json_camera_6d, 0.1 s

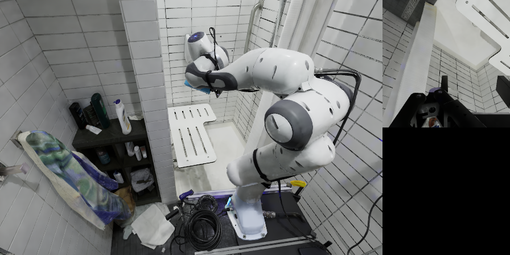R 114 -181 967, 28 47 83, -77 -41 49, 66. Camera 906, 0 -76 -65
{"arm": {"position": [0.114, -0.181, 0.967], "rotation": [-0.571, 0.781, -0.251, -0.771, -0.405, 0.492], "gripper": 0.066}}

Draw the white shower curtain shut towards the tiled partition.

{"arm": {"position": [0.150, -0.191, 0.975], "rotation": [-0.592, 0.782, -0.193, -0.737, -0.429, 0.523], "gripper": 0.066}}
